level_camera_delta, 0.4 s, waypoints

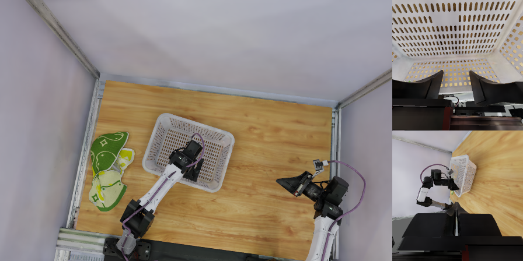R 322 1189 56, -73 30 62, 40 91 4, 0. L -49 1346 87, 8 100 1, 94 -7 -32, 70. Camera 1414, 0 98 21, 100 0 0

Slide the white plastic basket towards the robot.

R500500500500500500500 L488481461510496508501
